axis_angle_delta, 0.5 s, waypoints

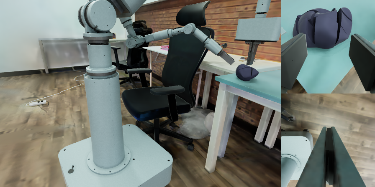R 320 -404 919, -1 -2 -100, 0 -100 2, 0. L 507 -229 874, 42 -69 -59, -85 -52 1, 53. Camera -488 -717 1066, 53 76 -38, 82 -58 0

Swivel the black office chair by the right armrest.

right position: 0.0 0.0 0.0; rotation: 0.98 0.11 -0.17 0.1
left position: -1.7 2.8 5.9; rotation: 0.85 -0.53 -0.02 0.2; gripper: 6.8
